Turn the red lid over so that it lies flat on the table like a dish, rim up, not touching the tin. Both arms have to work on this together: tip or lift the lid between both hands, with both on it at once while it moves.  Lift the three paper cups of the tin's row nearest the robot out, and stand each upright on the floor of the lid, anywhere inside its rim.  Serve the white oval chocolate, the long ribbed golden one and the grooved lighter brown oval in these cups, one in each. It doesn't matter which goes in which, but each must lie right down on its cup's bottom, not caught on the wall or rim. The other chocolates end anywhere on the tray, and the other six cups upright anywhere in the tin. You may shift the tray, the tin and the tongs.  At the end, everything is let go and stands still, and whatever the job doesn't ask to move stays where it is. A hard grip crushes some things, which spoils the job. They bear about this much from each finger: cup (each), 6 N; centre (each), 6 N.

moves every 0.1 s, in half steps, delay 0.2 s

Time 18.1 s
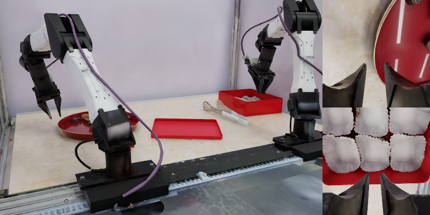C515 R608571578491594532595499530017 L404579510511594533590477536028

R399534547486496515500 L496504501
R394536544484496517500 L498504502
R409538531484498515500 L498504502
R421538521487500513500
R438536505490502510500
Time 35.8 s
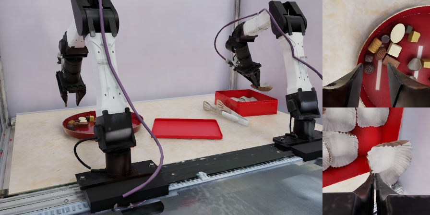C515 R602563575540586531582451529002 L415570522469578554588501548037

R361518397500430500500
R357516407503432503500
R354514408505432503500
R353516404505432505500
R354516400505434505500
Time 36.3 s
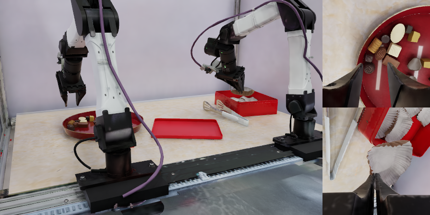C515 R579565552528587541562451562002 L415570522469578554588501548037

R357516399505434505500
R356514400503434505500
R372522412503440505500
R386532423502444502500
R415558450502464500500
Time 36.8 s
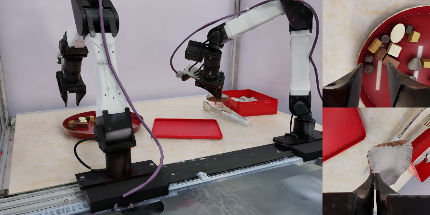C515 R549567528502586550525451583002 L415570522469578554588501548037

R439578468500478500500
R464580486500490500500
R477572495
R476544497
R474526498501496506500
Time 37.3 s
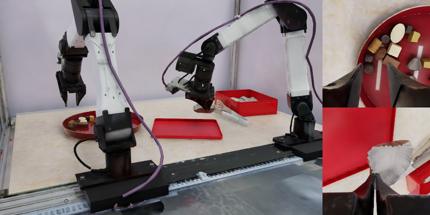C515 R539577519493586550508451587002 L415570522469578554588501548037

R478518497
R482516496
R487516495
R489516495
R491516496
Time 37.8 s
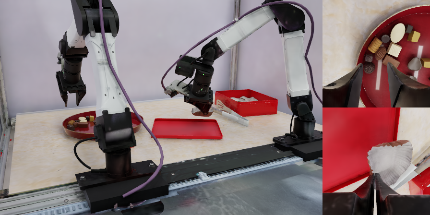C515 R537579520491586551509450586002 L415570522470578554588501548037

R493512496
R497506497
hold
hold
hold
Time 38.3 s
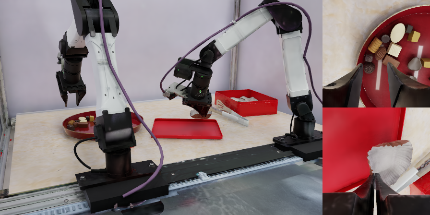C515 R536581519490586550507451587002 L415570522470578554588501548037

hold
R502510500
R502522500
R500528500
R500532500
R496528501
R494524501
R493520503
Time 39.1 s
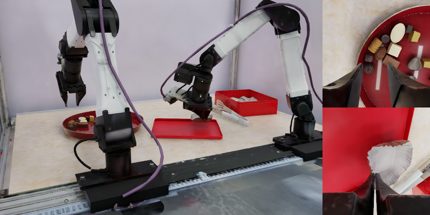C515 R537585519491586550507451587002 L415570522470578554588501548037

R495516503
R496510501
R496506501
R498502502
hold
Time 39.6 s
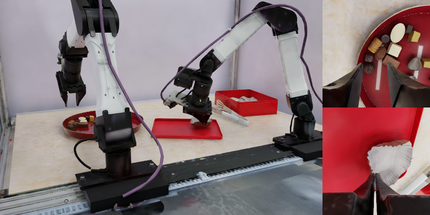C515 R536589519491586550507451587002 L415570522470578554588501548037

hold
hold
R500502502500502498516
R500502502500502498516
R500500502500502498512
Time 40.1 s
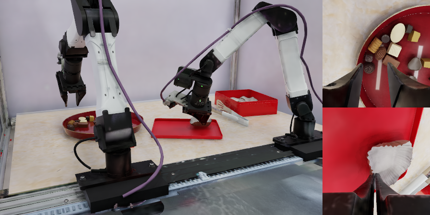C515 R536589519490586550507451587002 L415570522470578554588501548037

R498496502
R498492502
R498492502
R497478497
R495464493
R494442489
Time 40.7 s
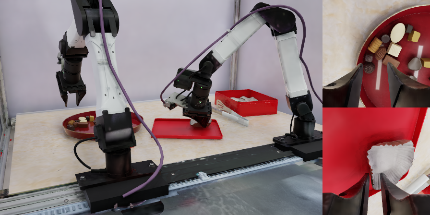C515 R537590519491586550507451587017 L415570522470579554588501548037

R495422487
R514390501498508508500
R531362519497514514500
R576364554487530524500
R613380580479544530500
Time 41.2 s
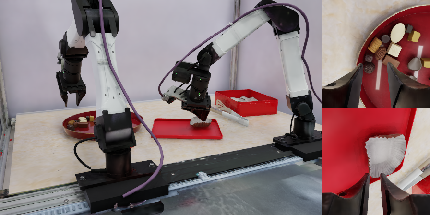C515 R536581517491587549506451587017 L415570522470579554588501548037

R646420598470554534500
R655454596466552535500
R653490585462546535500
R646510580459540536500
R636516577460538540500
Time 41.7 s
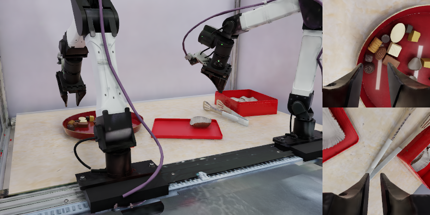C515 R558559537487588545546465581017 L415570522470579554588501548037

R630512578461536547500
R623510581464536549500
R613506591468534550500
R606516593472534553500
R603526590474536554500
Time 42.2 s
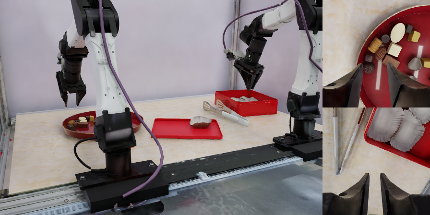C515 R588561555484593532578492563017 L415570522470579554588501548037

R581544577474534552500
R561556565477532548500
R515562542471518537500
R480562526465508527500
R462546514469502520500
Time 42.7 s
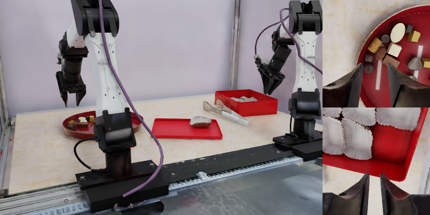C515 R614570574469592523591522534017 L415570522470579554588501548037

R459532501474500515500
R465510490483500513500
R477494493492502510500
R484488497496502509500
R486490497498502510500
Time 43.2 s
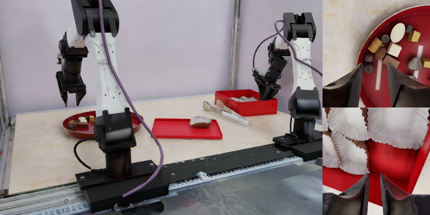C515 R612582578462592508590535526017 L415570522470579554588501548037

R486490497498502510500
R486490497498500510500
R488490497498500508500
R492492500
R494498499
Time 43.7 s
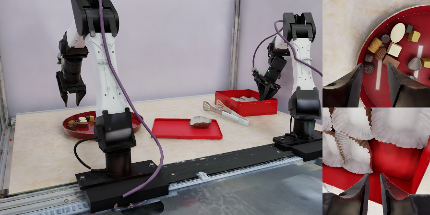C515 R611581578461592507590536525017 L415570522470579554588501548037

hold
hold
hold
hold
hold
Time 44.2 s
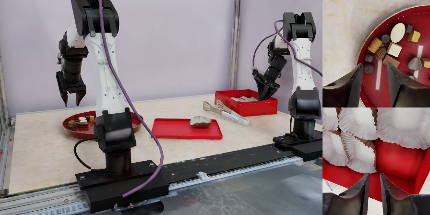C515 R610580578458591507589539524017 L415570522470579554588501548037

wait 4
R495514497
R487524493
R481538492
R480548489
R482546496
R487542501
R495530505
R499522504
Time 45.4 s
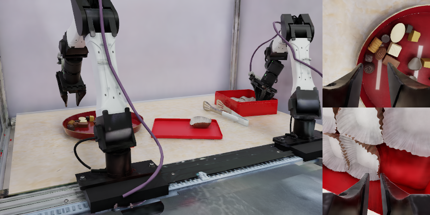C515 R606586575458591505589540524017 L415570522470579554588501548037

R502514502
R502512500
R501512496
R501512496
R501510496
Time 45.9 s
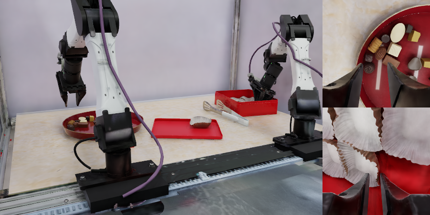C515 R606588576458591507589539524017 L415570522470579554588501548037

hold
hold
hold
hold
hold
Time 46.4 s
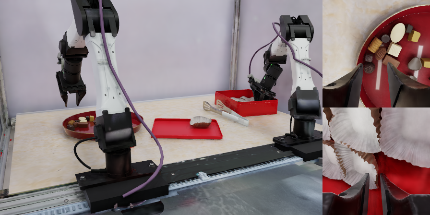C515 R606589576458591507589539524017 L415570522470579554588501548037

hold
R502498498500500500489
R502498498500500500489
R500498498500500500493
hold
hold
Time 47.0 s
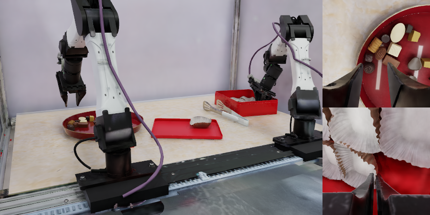C515 R606589576459591507589539524003 L415570522470579554588501548037

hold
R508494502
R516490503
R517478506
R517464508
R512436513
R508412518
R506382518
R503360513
